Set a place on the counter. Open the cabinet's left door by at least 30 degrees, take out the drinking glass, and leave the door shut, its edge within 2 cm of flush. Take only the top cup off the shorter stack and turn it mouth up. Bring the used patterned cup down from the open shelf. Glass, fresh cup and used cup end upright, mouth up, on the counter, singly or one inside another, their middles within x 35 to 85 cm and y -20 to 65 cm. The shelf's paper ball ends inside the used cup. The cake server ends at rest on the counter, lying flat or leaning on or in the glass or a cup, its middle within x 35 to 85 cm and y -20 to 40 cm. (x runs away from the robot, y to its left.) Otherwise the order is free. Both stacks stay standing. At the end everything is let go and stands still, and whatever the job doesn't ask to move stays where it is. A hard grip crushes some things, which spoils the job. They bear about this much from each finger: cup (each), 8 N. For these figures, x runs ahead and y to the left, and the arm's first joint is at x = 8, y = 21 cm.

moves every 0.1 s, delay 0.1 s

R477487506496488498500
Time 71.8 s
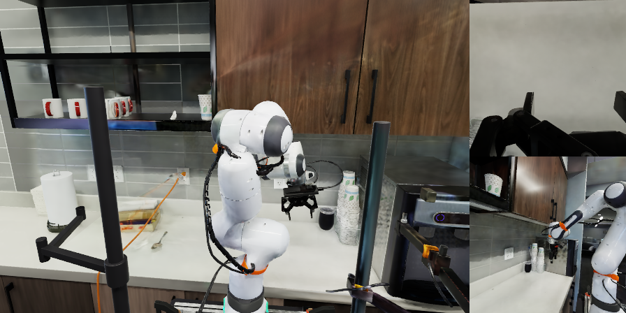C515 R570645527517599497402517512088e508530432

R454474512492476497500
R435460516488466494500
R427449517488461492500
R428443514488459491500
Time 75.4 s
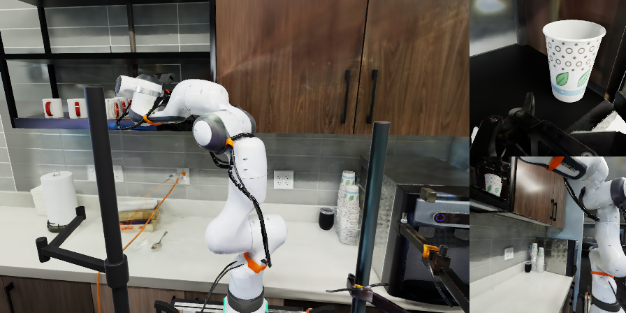C515 R448524581567528569572501430088e491532459

R502498503
R501501504
R500502503
R499502502
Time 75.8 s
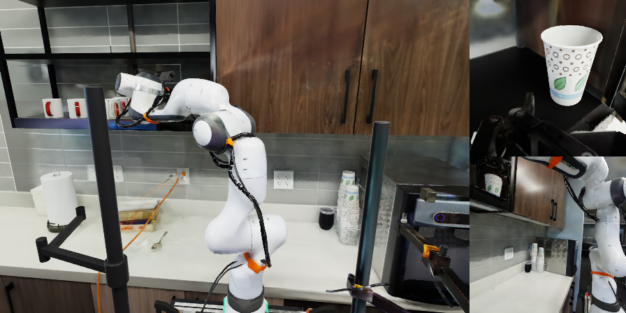C515 R449523582567528569571500430088e491533459

hold
hold
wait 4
R509505506500505500500
R515508511500509500500
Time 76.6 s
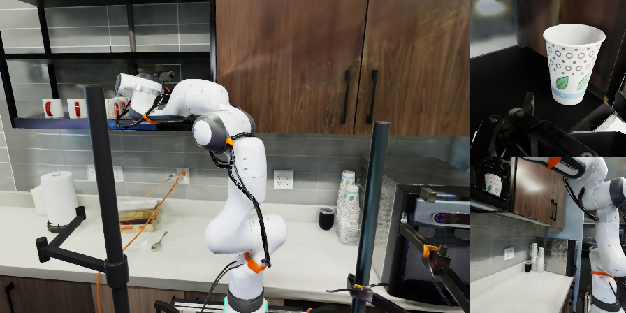C515 R449524582568528568571500429088e491533461

R518512516500511500500
R511511516500508501500
R508511516501507502500
R507509513501507503500
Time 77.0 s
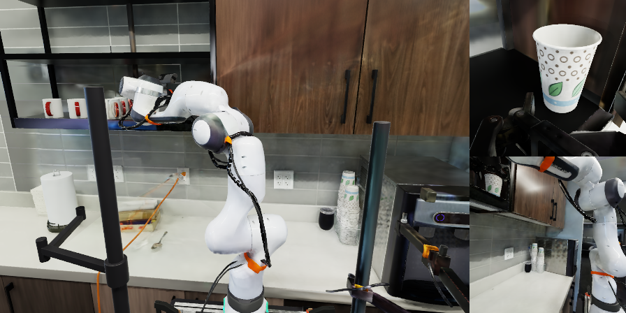C515 R455526586574527561564497423088e489534466

R506508510502507503500
R504507508502506503500
R502507507502505502500
R501506507502505502500
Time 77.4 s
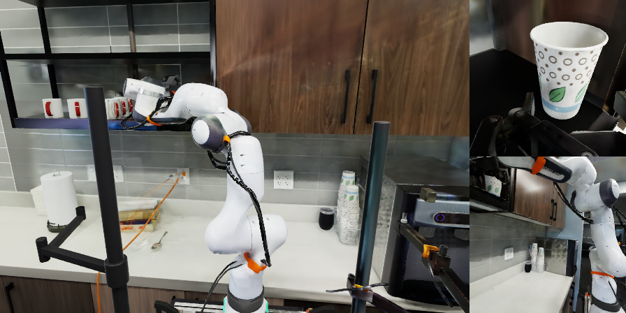C515 R458528588578528556559497420088e488536470

R501506506502505502500
R501506507503505502500
R499505505503503502500
R498503504503502502500
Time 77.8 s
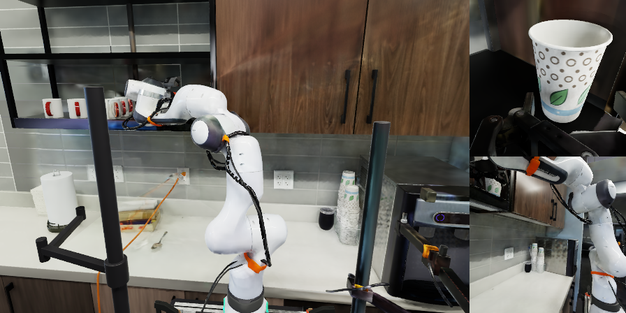C515 R460529590580528553556497417088e487537473

R496502501503501502500
R496500500503501502500
R496501499502501501500
R496501499
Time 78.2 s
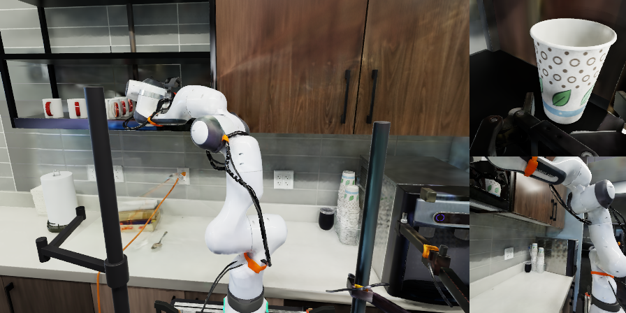C515 R460529590580528553556498417088e487538474

R496502500
R497501501
hold
hold
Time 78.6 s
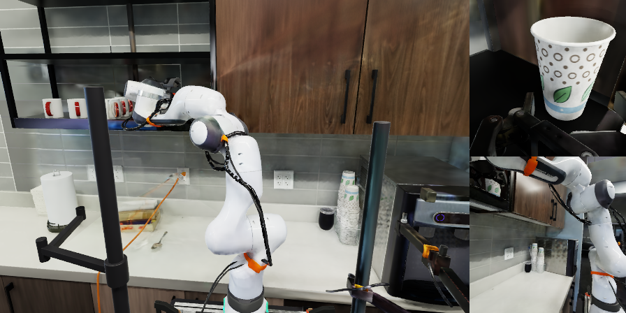C515 R458530590580528553555499417088e486538474

hold
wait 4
R510501506
R520503512
R529503519
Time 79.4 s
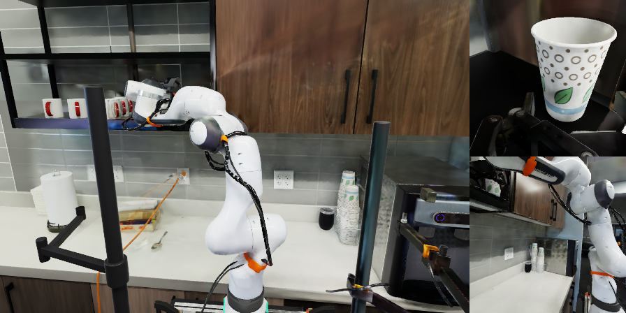C515 R460530591581528552554500416088e487538475

R535503524
R530503520
R523503513
R512502504499497500500
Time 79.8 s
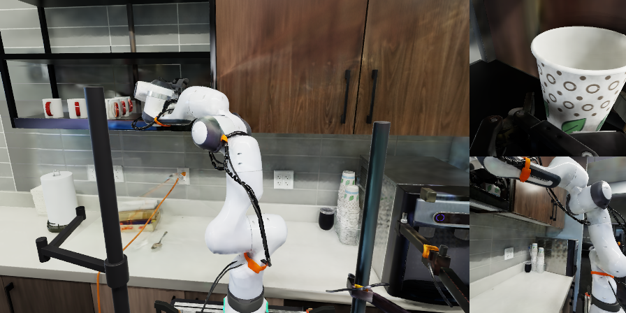C515 R469530598582527551552501415088e488538476

R506501499499496500500
R503501497499496500489
R503501497499496500489
R504502498499497499491
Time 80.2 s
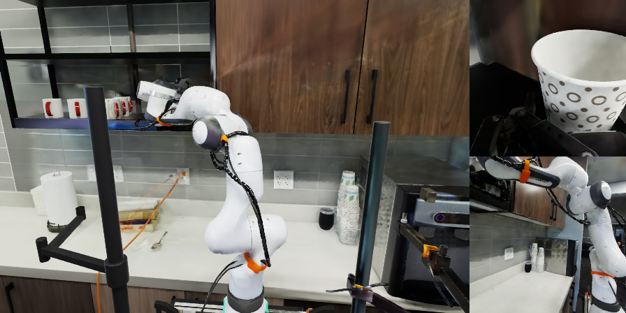C515 R469530598581527551553501415076e489538475

R504503498499497499500
R504503498
R503503498
R501502498
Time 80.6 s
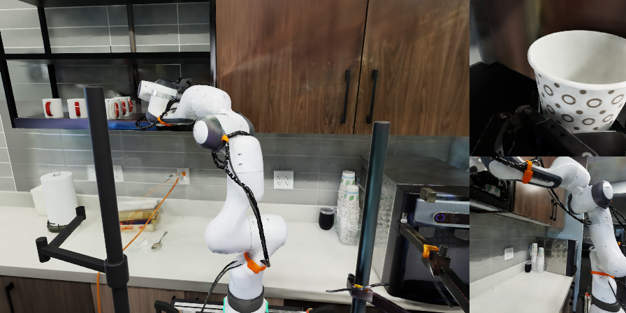C515 R470530598580528553555501416076e490537473

hold
hold
hold
R498493502
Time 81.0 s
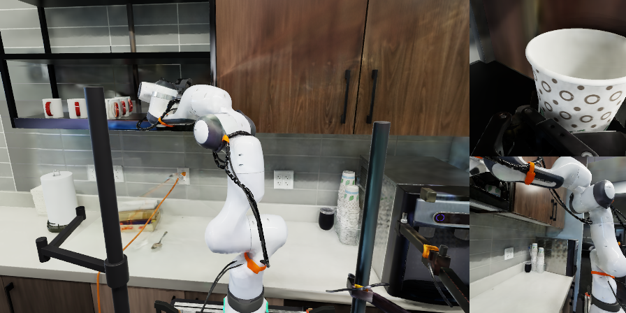C515 R470530597580527553555500417076e491536472

R498485502
R497477501
R496471501
R495467502
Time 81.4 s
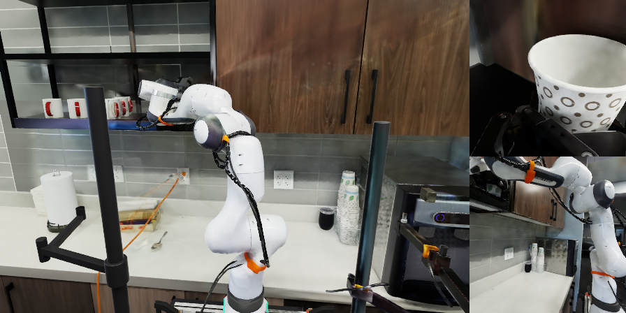C515 R471527597580527554556501417076e491536472

R494466503
R494467504
R495469505498502501500
R496480505497503501500
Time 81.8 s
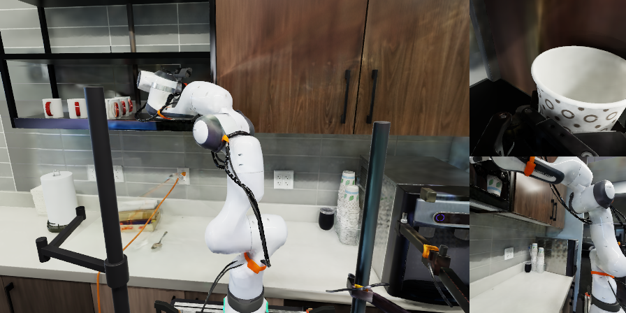C515 R470516597579525556557501418076e489537473

R497491505497503501500
R497499505497503501500
R497502504498503501500
R498502502498503501500
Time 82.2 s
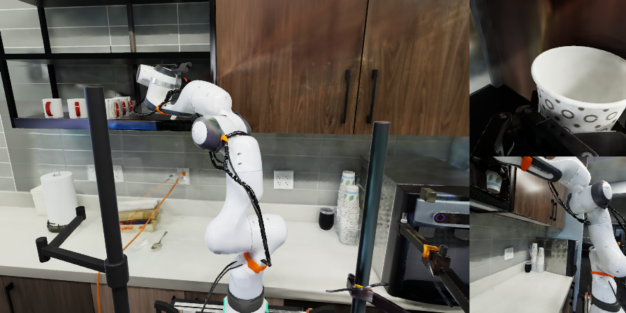C515 R470513598579527556558501418076e488539476

R498501501498503500500
R499500501499503501500
R500499502
R502497502
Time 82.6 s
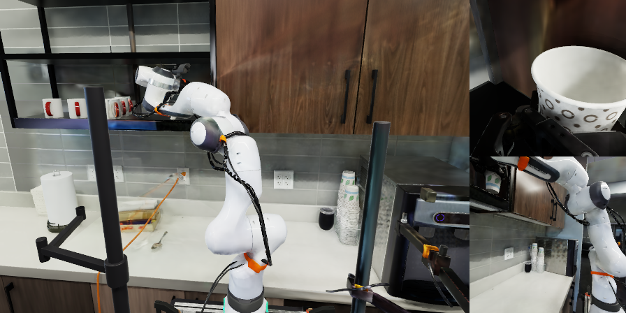C515 R468514598580527553556499417076e486540478

R503495501
R503495499
R501497498
R500499498
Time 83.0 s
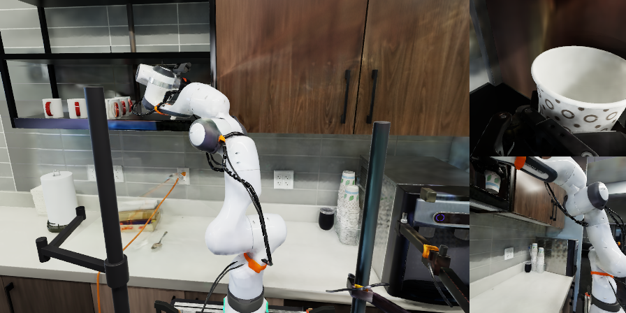C515 R469513598580528553555500416076e485541480

hold
hold
hold
hold
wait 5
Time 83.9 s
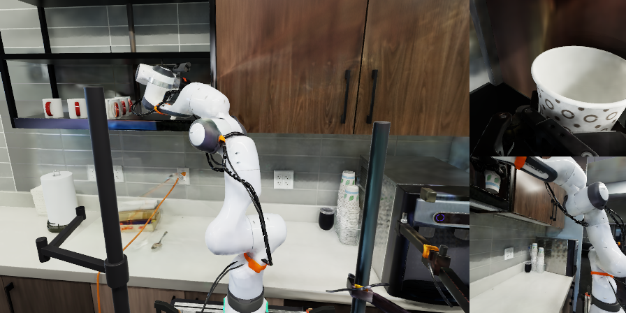C515 R469514598580528553555500417076e485541479

R501499498
R501499498
hold
hold
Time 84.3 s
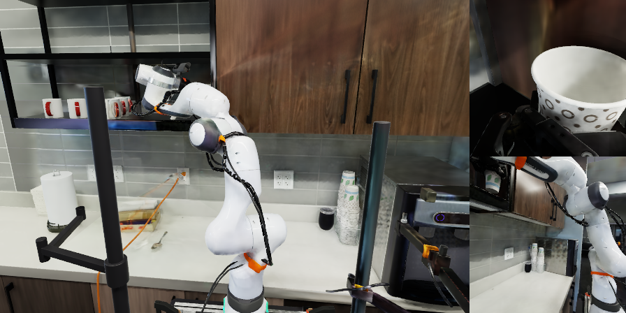C515 R469513598580528553555500417076e485541479

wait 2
R501501502
R501501502
R480499489500494501500
R459497475500488500500
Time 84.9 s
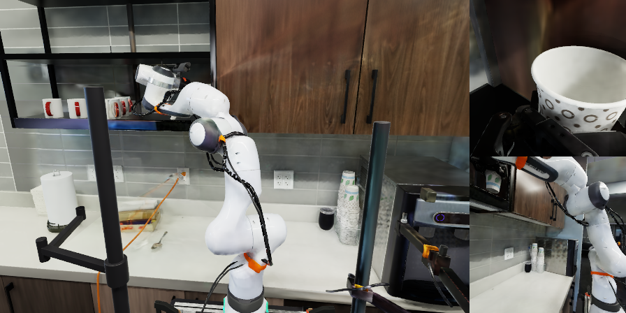C515 R469513597580528553555499417076e486540477

R446494455501484500500
R442491437502483499500
R454498424502486499500
R467507419502488498500
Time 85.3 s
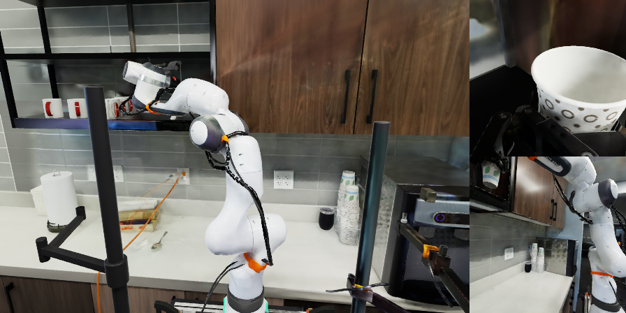C515 R453513583571530564567500426076e488535466

R481529426502491498500
R491546434502494497500
R498563449503496497500
R503574462503497497500
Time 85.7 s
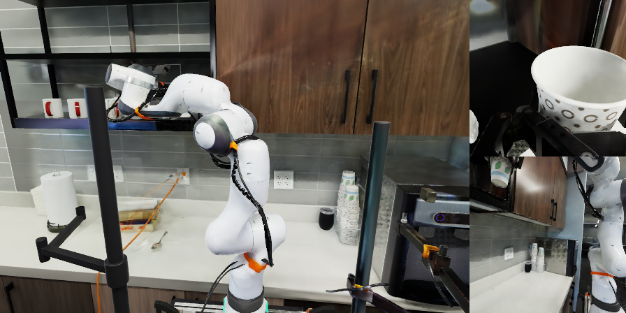C515 R446524562566531569572500431076e493531448

R505580476503497498500
R505582485503497498500
R504582495502497499500
R503581502502497499500
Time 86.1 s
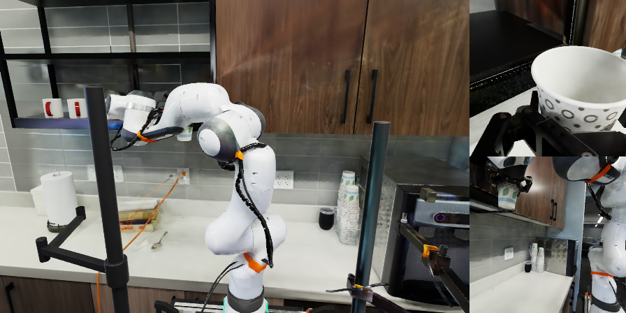C515 R448550556567529568572499430076e497530437

R502578513502497500500
R502575523502497500500
R502571535501497500500
R501568546501497500500
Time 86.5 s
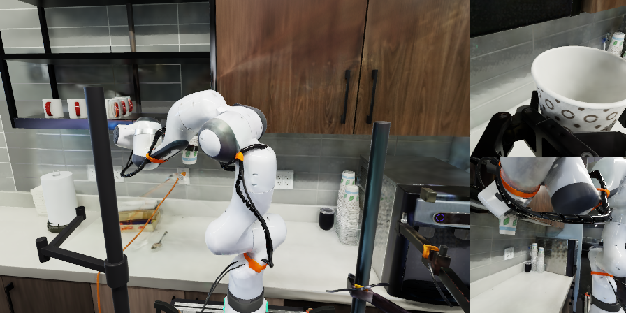C515 R453575559568528568571499429076e497530439

R500567554501497500500
R499566558501497501500
R497567560501497501500
R496567561501498501500
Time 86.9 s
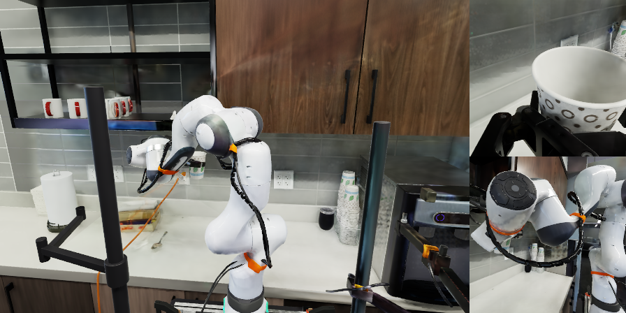C515 R459596572569528567570499428076e494531452

R495568561
R494569562501498501500
R492570563501499502500
R492571564
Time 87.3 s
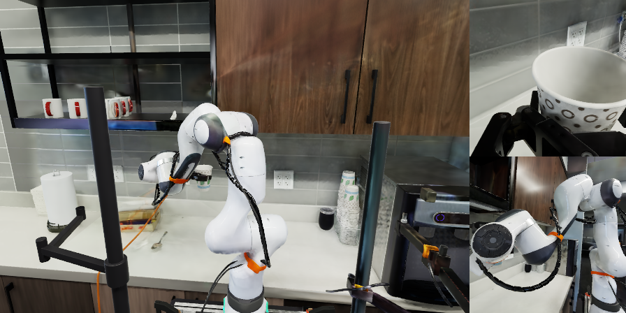C515 R465617585570527566569498428076e491536470

R492572564
R493574563500499502500
R493575562
R493577561
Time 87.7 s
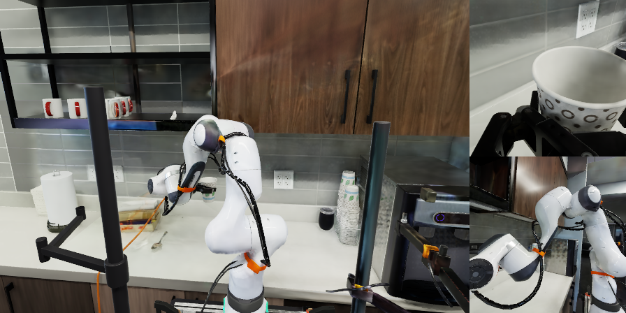C515 R470638599571528565568498426076e489546488

R492579559501497501500
R492580557501497501500
R491583553501496500500
R490584549500495498500
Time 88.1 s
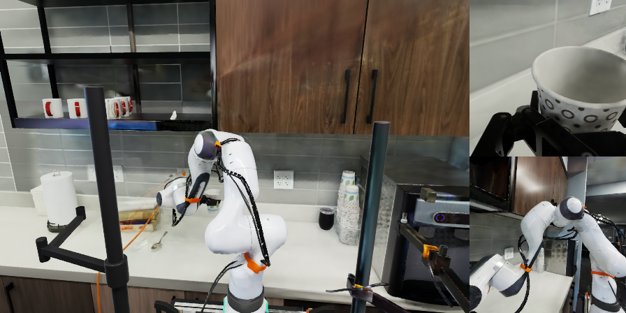C515 R474661611571529564568498426076e487560503

R486580538501495498500
R481575528501495499500
R477557521502496500500
R476541518502496500500
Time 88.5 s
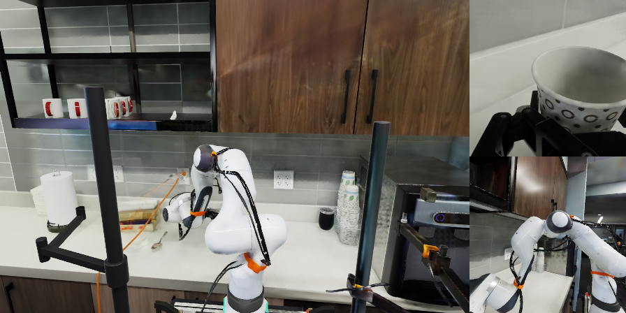C515 R477683616570529565569496427076e484574513

R477526517503496500500
R479518516503496500500
R480511515503496500500
R481507514503496499500
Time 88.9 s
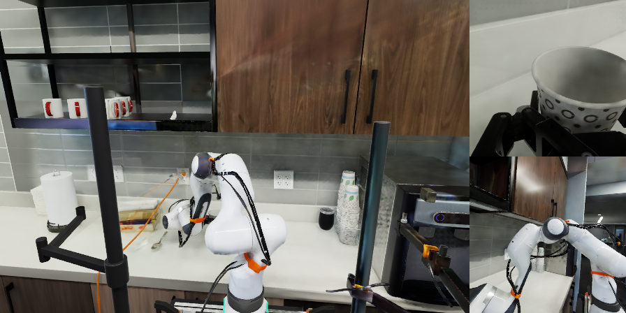C515 R475690617570529565569496427077e483580515

R482504513502496499500
R482503512502496499500
R482503511502496499500
R482503511502496499500
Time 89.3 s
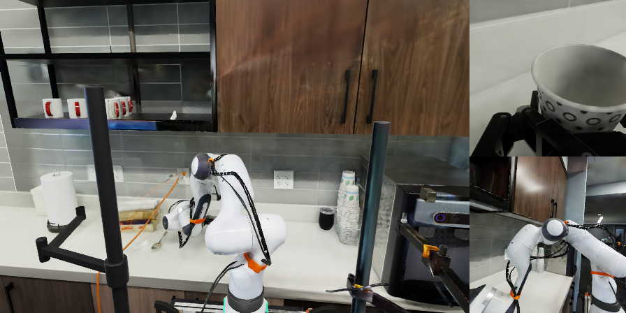C515 R475690618570529565569497428077e482582516

R484503509502497500500
R489503507
R495502504
R500501503
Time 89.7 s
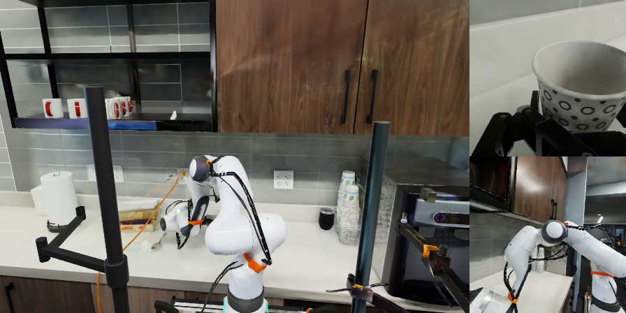C515 R470691620568527568571498430077e480584516

R502499501
R502499500
R501499499
R501499498
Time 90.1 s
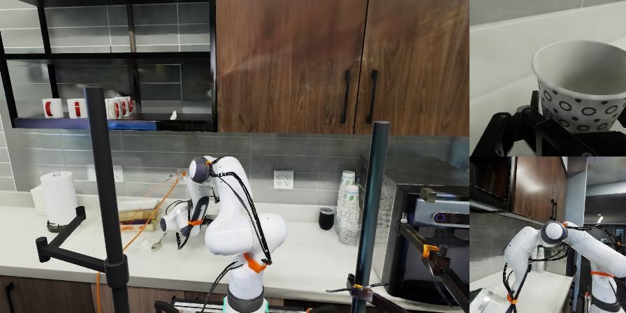C515 R471691621568527568571498429077e480585516

R501499498
R501499498
R501499498
R501499498
R501499498
R501499498
R501499498
R501499498
R501499498
R501499498
R501499499
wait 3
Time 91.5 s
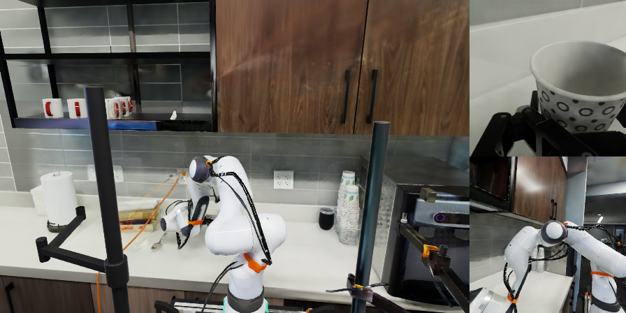C515 R471691621568527568571498430077e480584516

hold
hold
R499500499500500500512
R500500500500500500512
R500500500500500500509
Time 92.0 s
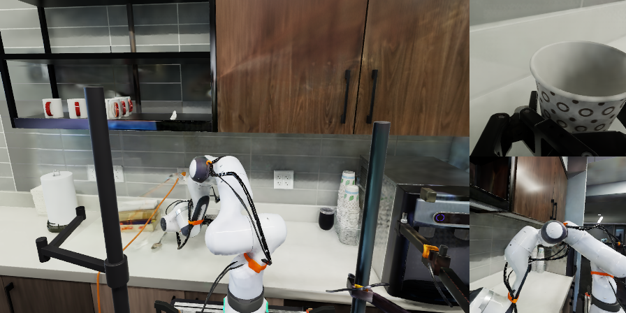C515 R471691620568527568571498430088e480584516

hold
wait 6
R492499492
R485498484
R472493471
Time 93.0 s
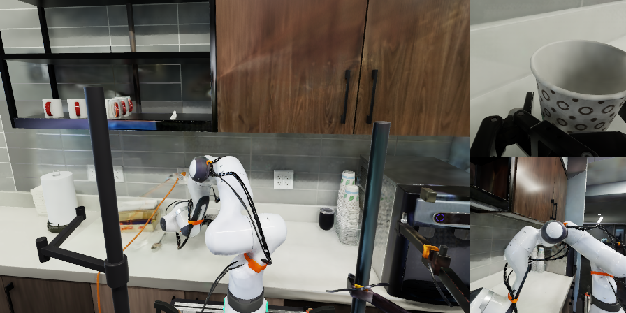C515 R469691619568528568571498430088e479583515

R462486459
R456466451502500495500
R452449447502498492500
R457432451502497489500
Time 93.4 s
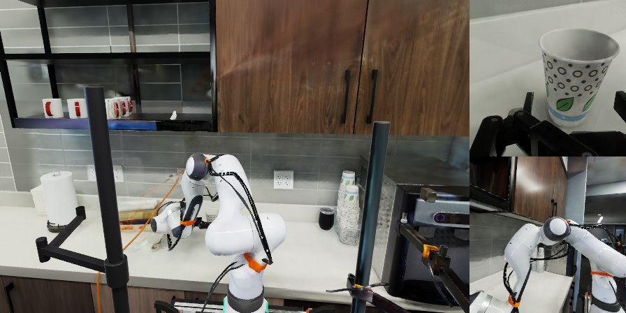C515 R456686608567528569572497431088e476578511

R464421455502496487500
R473413461501495486500
R479409464500495486500
R484408467499496487500
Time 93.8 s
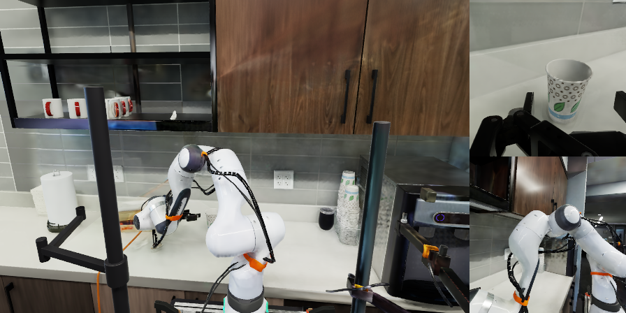C515 R444664597565520573576490435088e472566502

R486407467499497487500
R487407467499497489500
R487407467498497490500
R487408466497498492500
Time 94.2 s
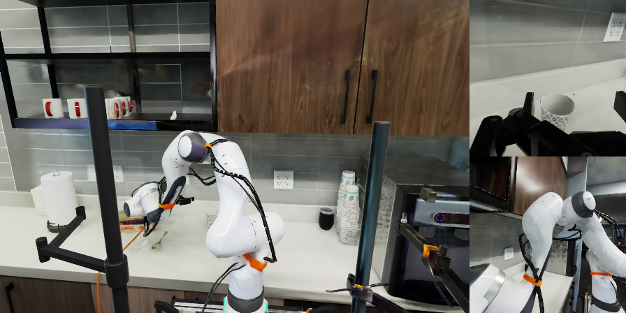C515 R438638589563515576577483439088e474552489

R488408466496498494500
R488408465496498496500
R489409465495498497500
R488411465494497500500
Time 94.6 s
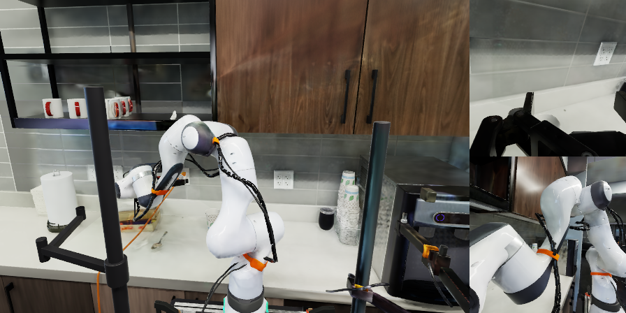C515 R433611581562516577578479442088e480541475

R488412466492496502500
R486414468491495504500
R485414469490494506500
R483413472489492508500
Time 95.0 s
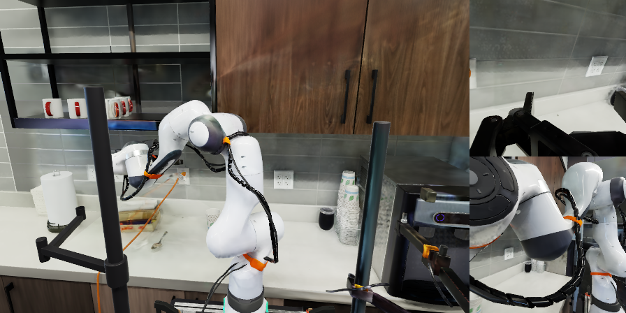C515 R429585571558522578581478446088e488534459

R482413474489491510500
R482412479489489512500
R482411484489488513500
R484410494489487515500
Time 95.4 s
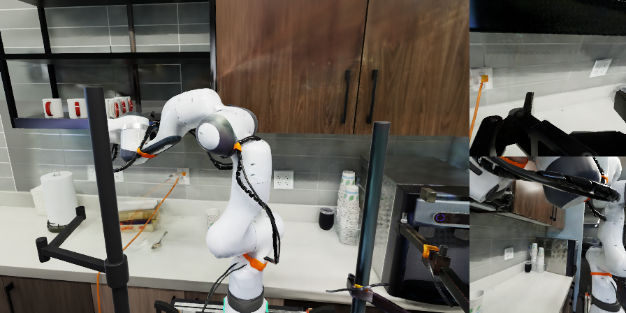C515 R425559562547535581588483456088e495530446

R485409503489485516500
R488413520489484517500
R490417534489482517500
R495453547492487512500
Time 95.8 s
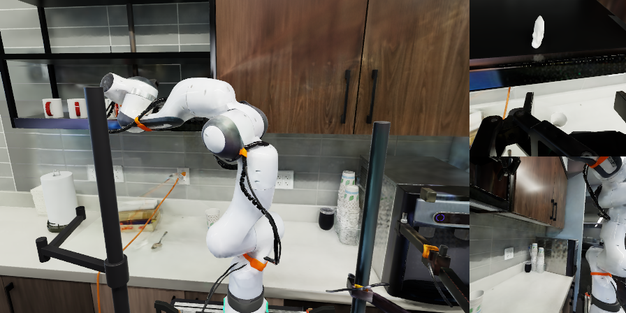C515 R422532562528548583596495471088e499530441

R499486555494492507500
R496507545496496503500
R490514532496497502500
R489508518496497501500
